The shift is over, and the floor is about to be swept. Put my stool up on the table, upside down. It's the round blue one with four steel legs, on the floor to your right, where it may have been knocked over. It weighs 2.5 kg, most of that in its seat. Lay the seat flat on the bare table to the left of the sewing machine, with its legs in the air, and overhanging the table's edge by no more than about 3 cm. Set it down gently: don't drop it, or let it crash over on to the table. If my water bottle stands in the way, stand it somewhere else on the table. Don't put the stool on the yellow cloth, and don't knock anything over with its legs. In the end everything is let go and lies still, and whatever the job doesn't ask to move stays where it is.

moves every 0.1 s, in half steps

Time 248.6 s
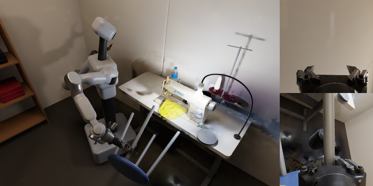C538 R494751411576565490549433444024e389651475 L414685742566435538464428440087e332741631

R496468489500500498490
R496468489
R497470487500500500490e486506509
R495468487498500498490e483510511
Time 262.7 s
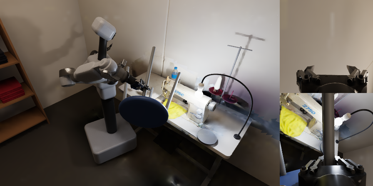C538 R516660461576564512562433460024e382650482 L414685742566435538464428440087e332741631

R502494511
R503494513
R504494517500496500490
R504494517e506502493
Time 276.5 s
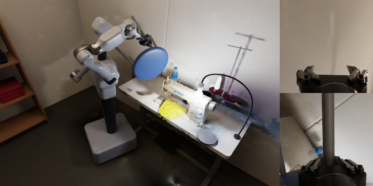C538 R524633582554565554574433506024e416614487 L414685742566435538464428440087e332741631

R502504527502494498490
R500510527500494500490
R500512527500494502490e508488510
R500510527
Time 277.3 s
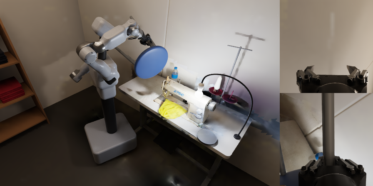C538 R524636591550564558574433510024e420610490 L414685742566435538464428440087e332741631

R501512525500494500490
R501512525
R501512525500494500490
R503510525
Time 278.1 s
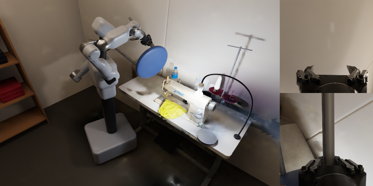C538 R525640600547564561573433514024e425607492 L414685742566435538464428440087e332741631

R500510520500496500490
R498510518
R500510516502496500490
R500506516
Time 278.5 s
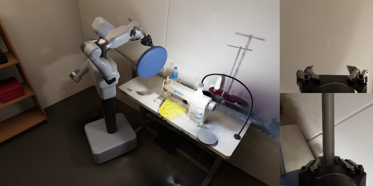C538 R525642603546565561573433516024e427606494 L414685742566435538464428440087e332741631

R501506515
R499508514500496500490
R500506508
R498504508
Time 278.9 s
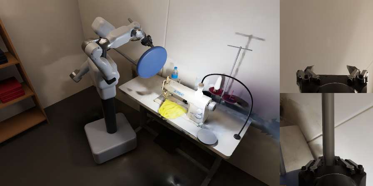C538 R525643605545565562573434517024e428606494 L414685742566435538464428440087e332741631

R500502508
R500504510
R500504508
R499502506
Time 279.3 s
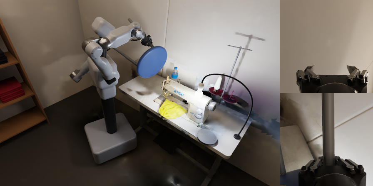C538 R526643606545565562573434517024e429605495 L414685742566435538464428440087e332741631

R499502504502498500490
hold
hold
hold
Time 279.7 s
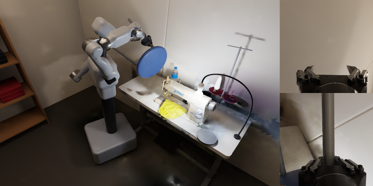C538 R525643607544565562573434517024e429605495 L414685742566435538464428440087e332741631

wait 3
R500500502
hold
R499502504
R501504504
R501504506
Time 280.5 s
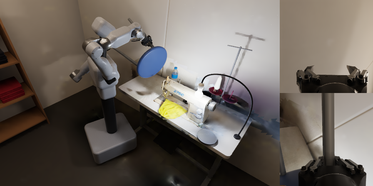C538 R526644607544564563573434517024e429605495 L414685742566435538464428440087e332741631

R498504508500498500490
R498504510
R499504512500496500490
R499506512
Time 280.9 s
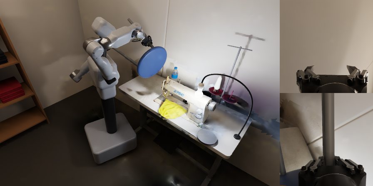C538 R526645609543564564573434518024e430605496 L414685742566435538464428440087e332741631

R499506512
R499504512
R499508514498498500490
R499510516
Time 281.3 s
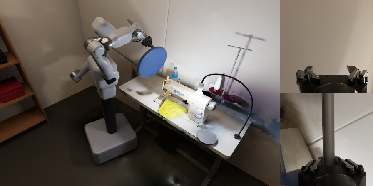C538 R526646611542564564572434519024e432604497 L414685742566435538464428440087e332741631

R500510516500496500490
R500508516
R498510518
R496514518500496500490
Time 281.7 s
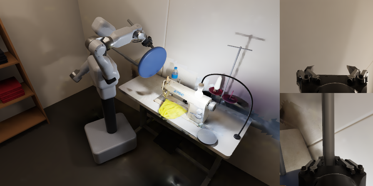C538 R526648614541564565572433520024e434603498 L414685742566435538464428440087e332741631

R496514520
R498514520
R499514522498496500490
R497514522
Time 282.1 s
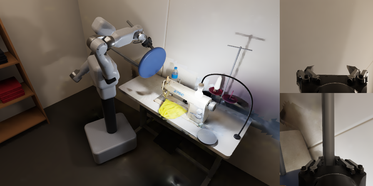C538 R526651618540564565571434522024e436602500 L414685742566435538464428440087e332741631

R498514520
R499510522500498498490
R497512522500496500490
R495516521
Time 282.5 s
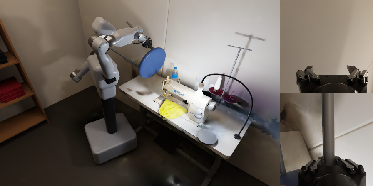C538 R526653622539564566571433523024e438600503 L414685742566435538464428440087e332741631

R495516521500496500490
R495514521
R496514520500496500490
R493516521e522498503
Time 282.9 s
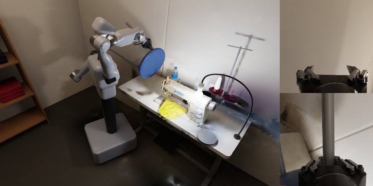C538 R525656626538564567570433524024e440599505 L414685742566435538464428440087e332741631

R493516521500496500490e524498503
R495514521
R496514520500496500490
R494516519
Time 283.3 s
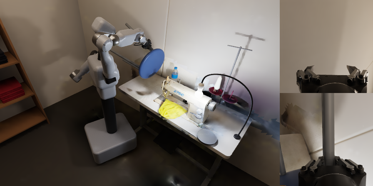C538 R525659630536564568570433526024e444599506 L414685742566435538464428440087e332741631

R491516521500494500490
R491516521
R493514521
R494514519500496500490e521500505
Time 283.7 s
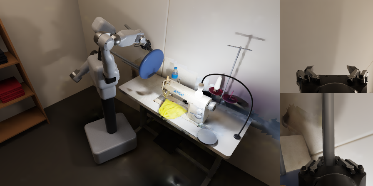C538 R523662634535564569569433527024e446598509 L414685742566435538464428440087e332741631

R492516519e526500502
R492516519500496500490
R492516519
R491514521500494500490
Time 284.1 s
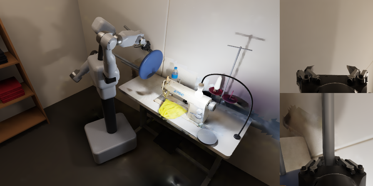C538 R522666637533564569569433529024e450597510 L414685742566435538464428440087e332741631

R491514521
R489514520500494500490
R492512519
R490514518500496500490e524502503
